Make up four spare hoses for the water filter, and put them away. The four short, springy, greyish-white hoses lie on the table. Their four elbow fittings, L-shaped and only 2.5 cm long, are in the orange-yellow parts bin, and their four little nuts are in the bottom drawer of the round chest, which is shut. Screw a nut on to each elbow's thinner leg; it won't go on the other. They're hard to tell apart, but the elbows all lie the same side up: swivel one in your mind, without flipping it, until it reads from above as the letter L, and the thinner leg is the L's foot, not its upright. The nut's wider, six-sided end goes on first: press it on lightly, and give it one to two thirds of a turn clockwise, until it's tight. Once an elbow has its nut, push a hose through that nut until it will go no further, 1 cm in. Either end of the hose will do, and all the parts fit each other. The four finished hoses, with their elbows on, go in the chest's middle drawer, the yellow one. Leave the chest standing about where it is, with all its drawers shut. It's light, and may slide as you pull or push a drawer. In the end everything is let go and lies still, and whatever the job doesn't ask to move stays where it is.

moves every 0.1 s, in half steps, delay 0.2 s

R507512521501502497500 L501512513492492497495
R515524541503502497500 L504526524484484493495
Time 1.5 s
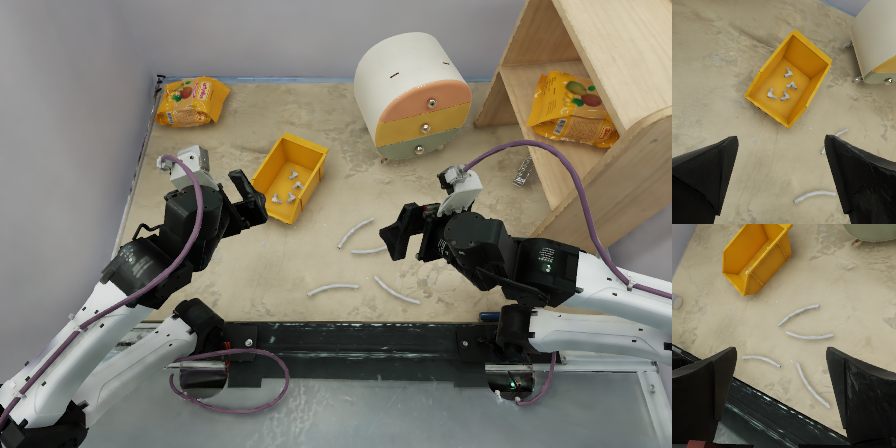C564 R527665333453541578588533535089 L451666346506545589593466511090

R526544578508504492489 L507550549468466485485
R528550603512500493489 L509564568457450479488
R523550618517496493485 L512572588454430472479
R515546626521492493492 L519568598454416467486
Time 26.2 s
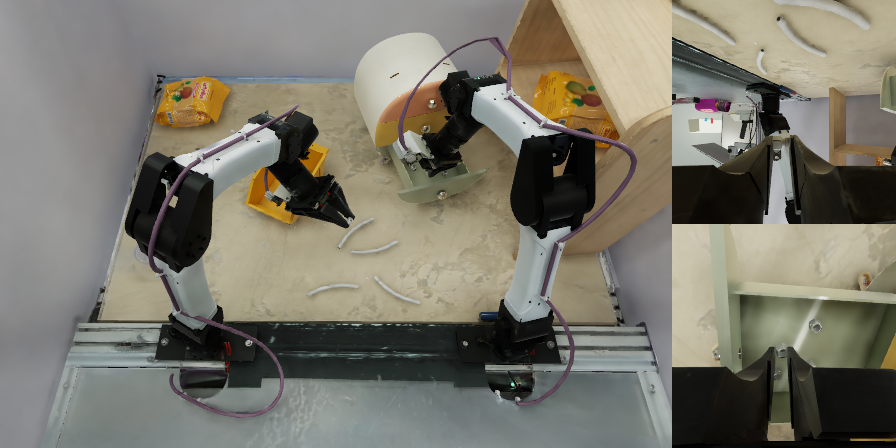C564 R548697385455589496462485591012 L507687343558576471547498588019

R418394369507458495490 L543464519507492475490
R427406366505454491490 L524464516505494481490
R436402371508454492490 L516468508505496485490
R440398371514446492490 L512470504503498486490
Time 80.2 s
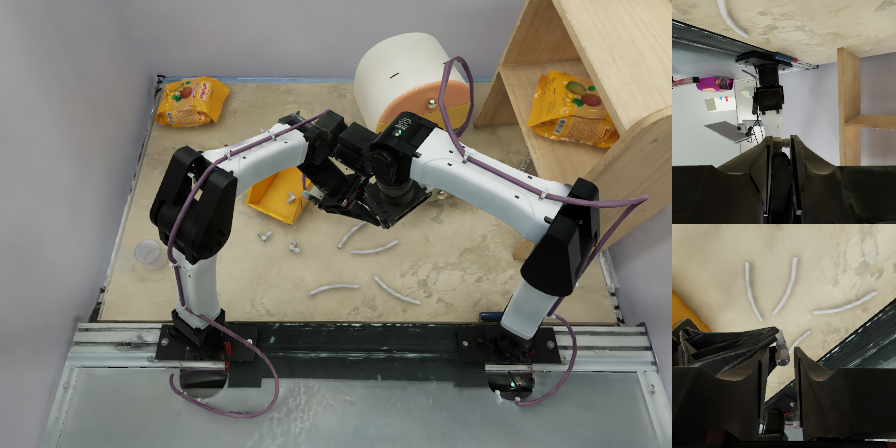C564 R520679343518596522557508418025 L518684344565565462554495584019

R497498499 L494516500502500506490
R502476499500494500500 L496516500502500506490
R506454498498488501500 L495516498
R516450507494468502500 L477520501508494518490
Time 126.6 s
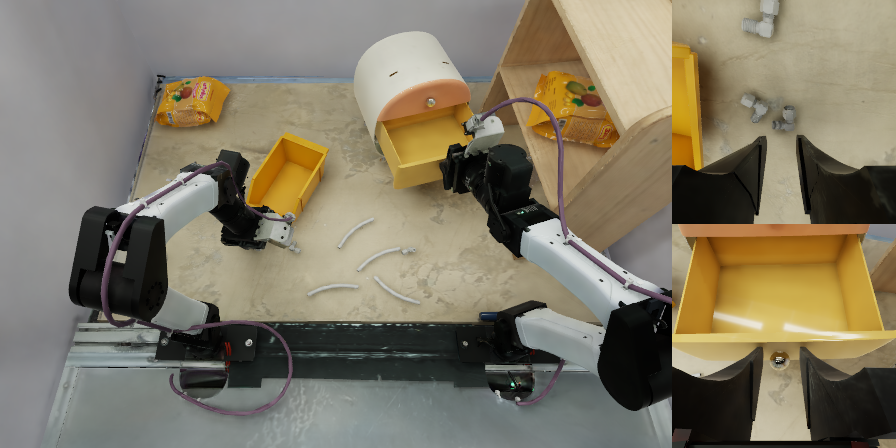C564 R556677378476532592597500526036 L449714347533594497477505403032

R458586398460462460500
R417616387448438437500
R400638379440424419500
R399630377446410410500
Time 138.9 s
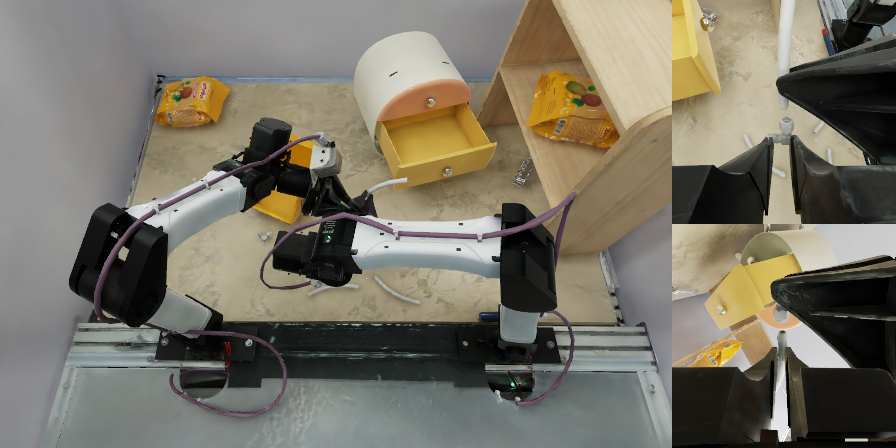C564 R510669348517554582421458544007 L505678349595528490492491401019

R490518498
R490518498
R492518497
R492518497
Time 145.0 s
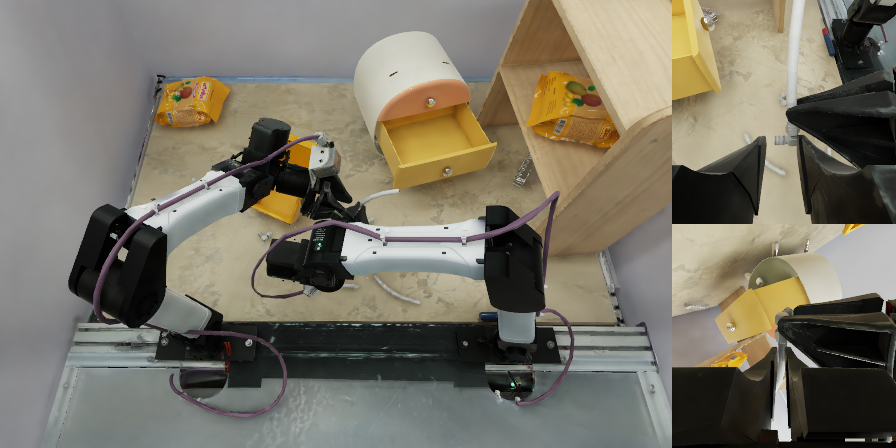C564 R509673346514563576423458549007 L504677349595529491493491401033

R652448580420516537494 L333624515474412589505
R626468600423500555494 L311650515469408597506
R592484613433486569494 L298666508464410601500
R545500624458470576494 L293670501466418601500
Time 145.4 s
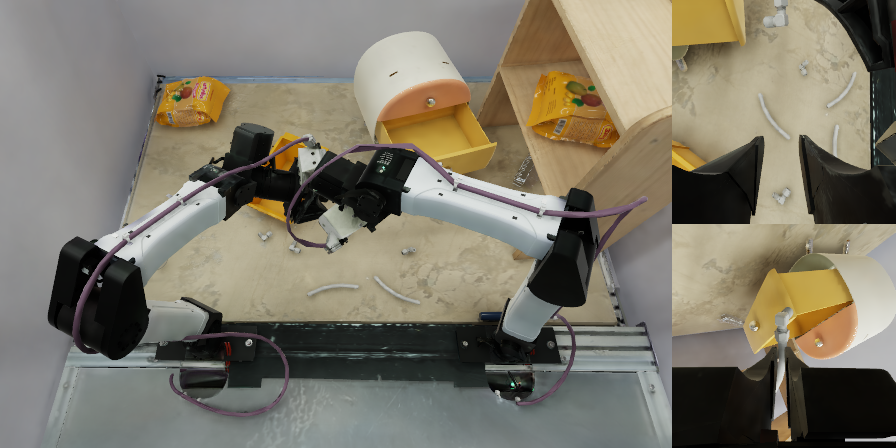C564 R530667361508588547444465575007 L489683352583553518526492404038

R506504634477462581494 L290662496467424598500
R481514631494462574494 L327650489467442583500
R472522626501464565494 L363640483465456568500
R473542581495472541494 L405602479472472548500
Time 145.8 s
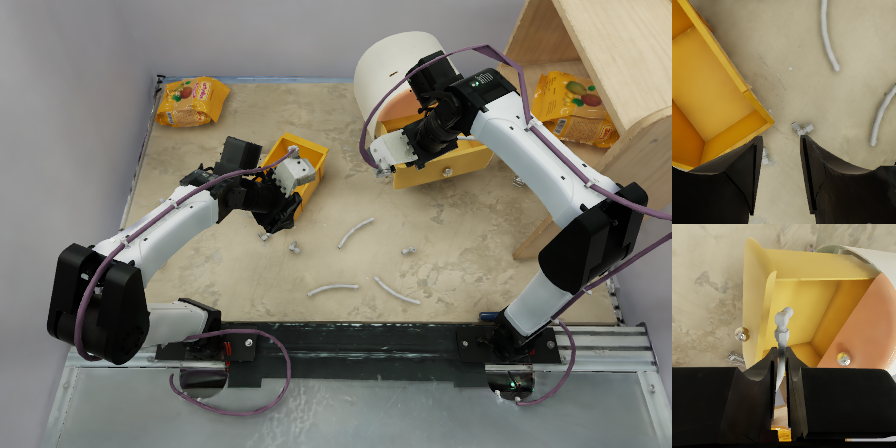C564 R541669380477592530456462581007 L469699355553579531555496417040

R477552544491478519494 L431568479481480534500
R483554516487486505494 L447538481491484525500
R494554507486492497494 L454530482493486520500
R500544511491496495494 L457530481492488518500
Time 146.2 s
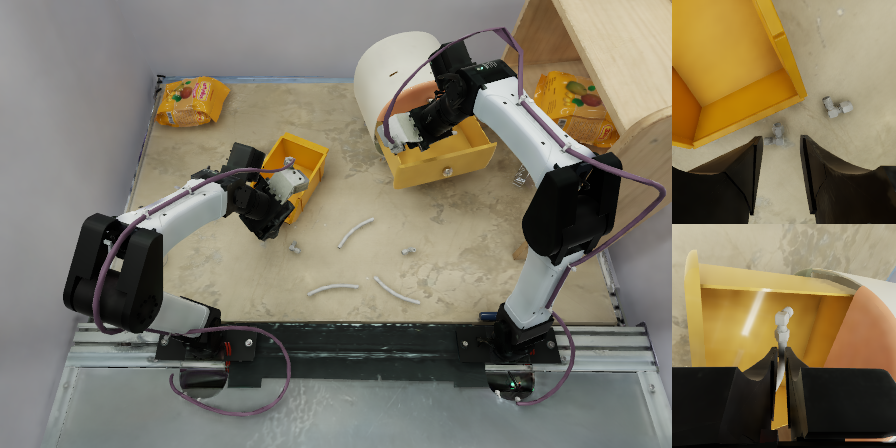C564 R537682392455587518456461580007 L460711355535590527563499423040

R502534514495496493494 L459530480492488516500
R505514511500496496494 L465526482493490516500
R506496508 L473516487496492512500
R508486503505498496494 L484508493497496508500
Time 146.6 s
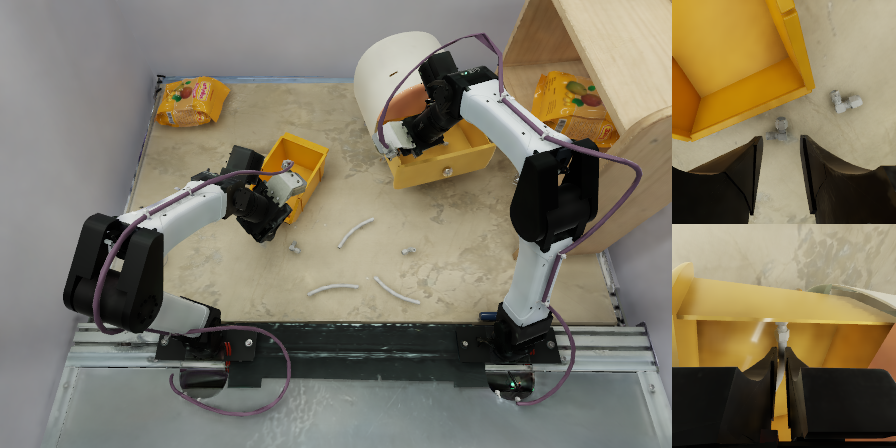C564 R536691393456589511454467583007 L456713353530592527566500425040

R508484503 L492504497
R509484501505498496516 L497502497
R509484501503498497516
R511486500503498497514
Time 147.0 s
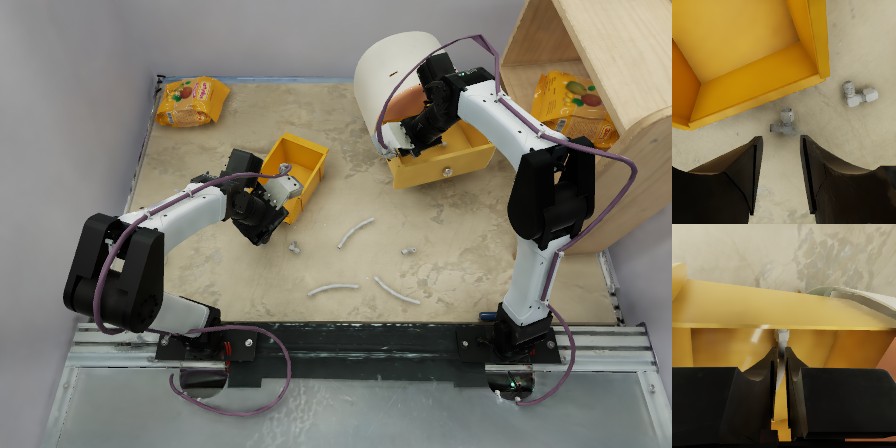C564 R536691394455589512454466582008 L454714353526593527568503426040

R511488500
R511494495
R510496494
R509496496 L503498501
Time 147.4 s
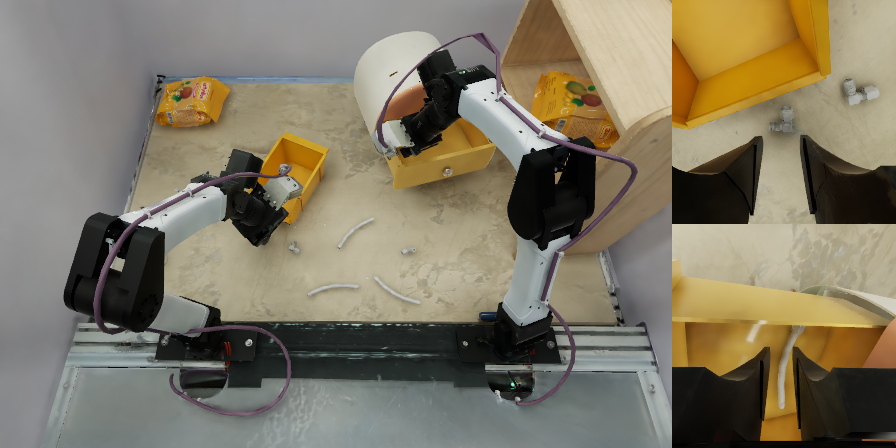C564 R536690394455589512453465581022 L454715352525593526568502426040

R506496500 L503498503
R504494500 L503498503
R505474496504502500500 L503496503
R507452491508502503500 L503496503
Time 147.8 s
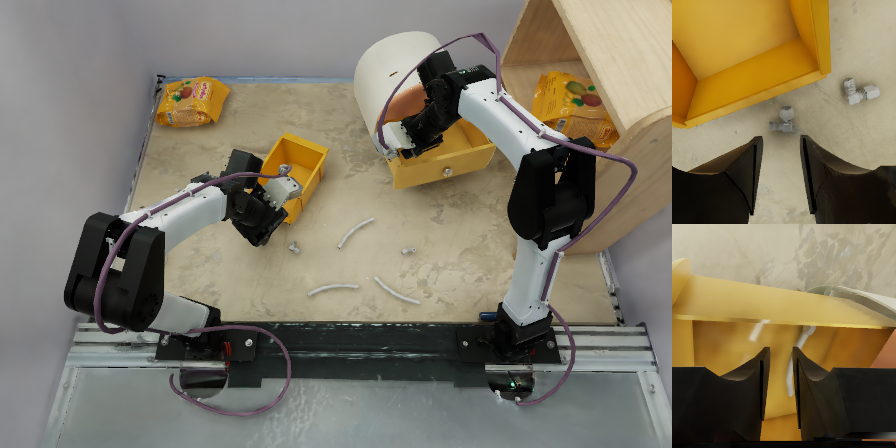C564 R536690394456589511452466581022 L454715352525593526568502427040

R507418491518500508500 L503496503
R504392494527500513500 L503496503
R494382481528500515500 L503496503
R488390466523502514500 L503496503
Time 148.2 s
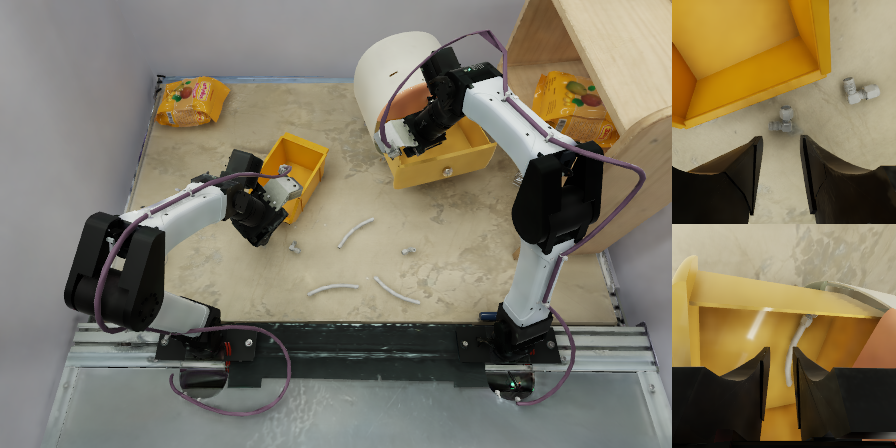C564 R537682392455588517453461579022 L454715352525593526568502426040

R471420423503502512500 L503496503
R456452384484504509500 L503496503
R441484351467504505500 L502496504
R438508335459508500500 L502496504
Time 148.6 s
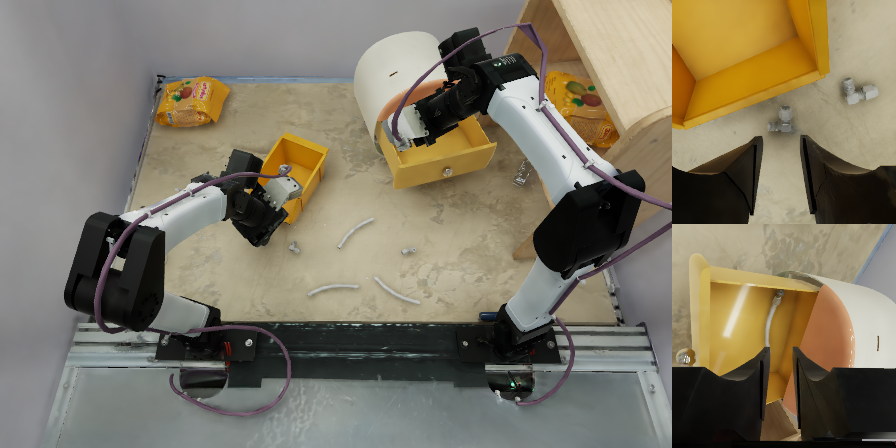C564 R536665387450582527455449573022 L454715352526593525568501426040

R441534336455512495500 L502496504
R443550340455514490500 L502496504
R437570353457518490500 L502496504
R432582366460520488500
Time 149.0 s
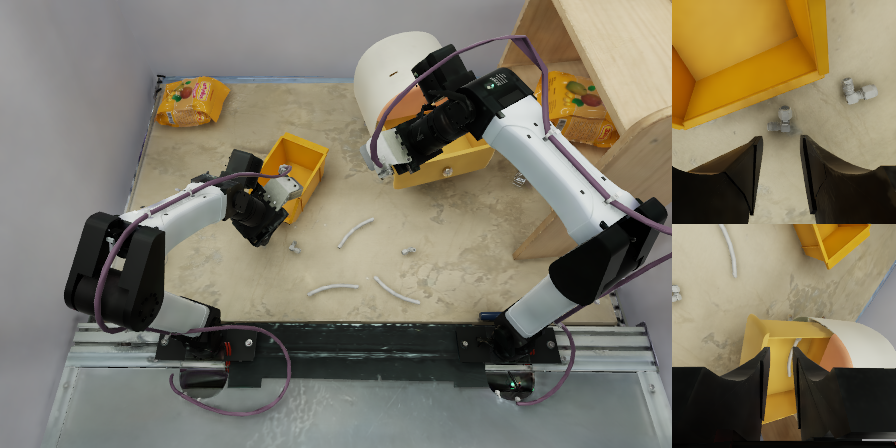C564 R522661360448585513452459578022 L454715352526593525568501426040

R427598385464522487500
R415606403469522489500
R409618421474522489500
R403636432476522488500
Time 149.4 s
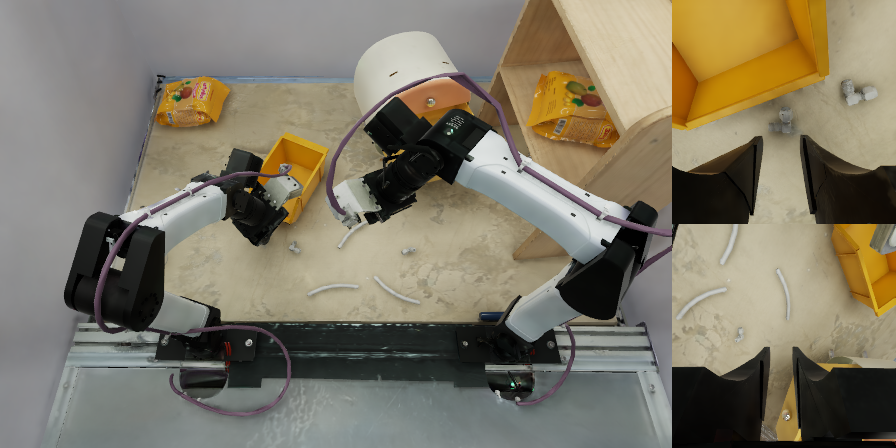C564 R511671338454589499451476584022 L454714352526593526568501426040

R402650441479522487505
R402654445482520488505
R404650451485520489500
R406650455485518491500
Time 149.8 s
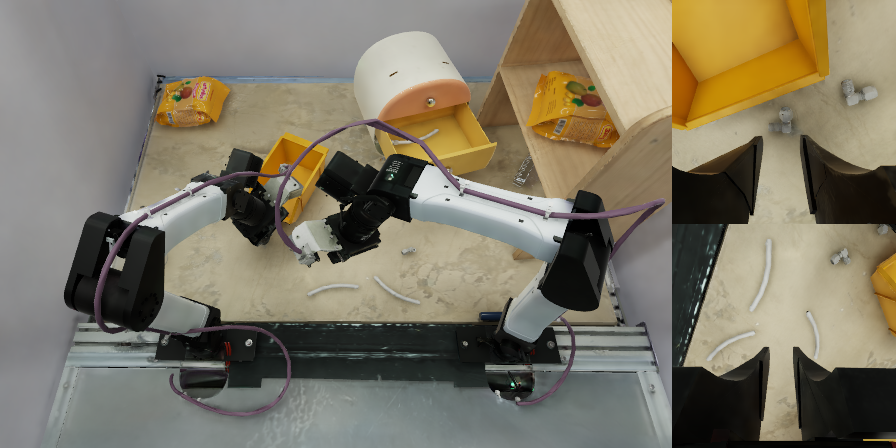C564 R498689326462592491453489588026 L454714352526593526568501426040

R431636468487516490500
R453620480490514491500
R472578494494512496500
R482544499497510499500
